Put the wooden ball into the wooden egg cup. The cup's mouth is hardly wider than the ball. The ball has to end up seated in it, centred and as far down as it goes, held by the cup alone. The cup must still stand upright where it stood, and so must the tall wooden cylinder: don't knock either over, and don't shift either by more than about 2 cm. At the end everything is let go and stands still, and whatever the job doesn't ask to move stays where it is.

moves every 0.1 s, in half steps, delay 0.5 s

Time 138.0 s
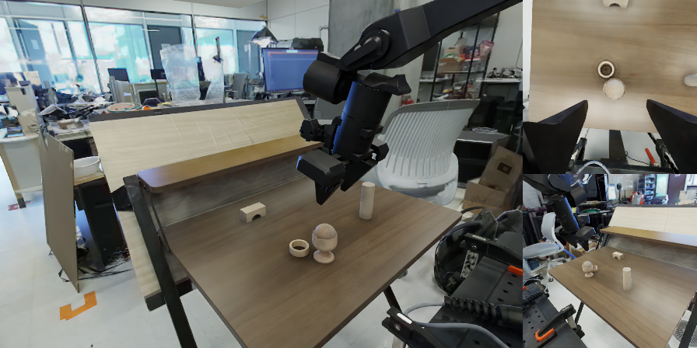C521 R531555362480596521574501567070

done
